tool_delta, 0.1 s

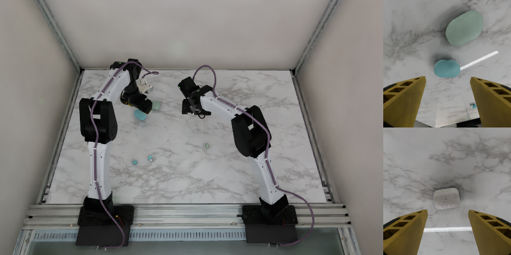R 34 905 620, 2 91 42, 100 -1 -2, 74. L -227 893 618, 5 100 0, 87 -5 -50, 76. Camera 956, 1 86 50, 100 -1 0

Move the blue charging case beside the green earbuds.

R500500500500500500501 L496500504504496504501
